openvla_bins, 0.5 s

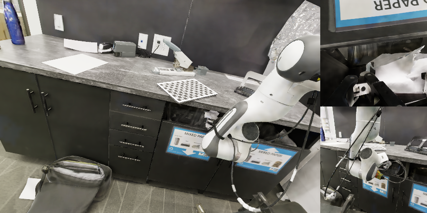R 299 96 906, -8 2 100, -94 -33 -7, 59. Camera 368, 19 -83 -53

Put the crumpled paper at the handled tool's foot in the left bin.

132 121 146 137 133 131 54
